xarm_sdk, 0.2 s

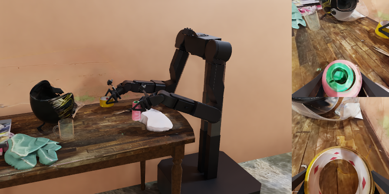R 583 -191 76, 84 -5 -53, -5 -100 0, 90. L 485 129 135, 78 -44 -44, -49 -87 1, 47. Camera 983 1690 794, -32 -88 -34, -94 34 0
right.set_servo_cartesian([583.0, -191.4, 76.1, 179.8, -57.8, -2.9])
right.set_gripper_position(762)
left.set_servo_cartesian([484.7, 128.8, 134.7, 179.2, -63.8, -28.4])
left.set_gripper_position(399)

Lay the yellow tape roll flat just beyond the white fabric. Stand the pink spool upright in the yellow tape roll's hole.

right.set_servo_cartesian([581.0, -177.1, 75.9, 179.4, -57.7, 0.6])
right.set_gripper_position(418)
left.set_servo_cartesian([483.6, 140.0, 136.6, 179.1, -64.0, -28.5])
left.set_gripper_position(29)
